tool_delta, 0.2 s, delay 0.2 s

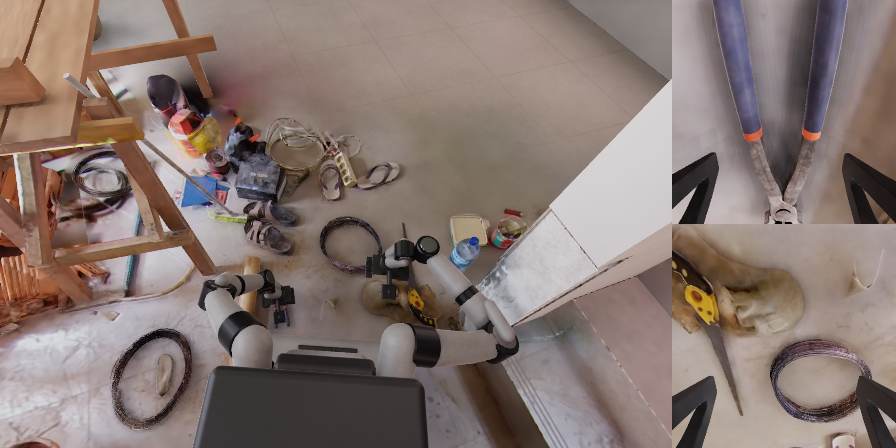R 190 1077 459, -1 100 1, -100 -1 8, 89. L -191 1382 469, -2 100 -1, -98 -2 -17, 79. Camera 1415, 2 85 52, 100 -3 0

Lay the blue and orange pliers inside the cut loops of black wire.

R500500500500500500500 L500498510502500500501
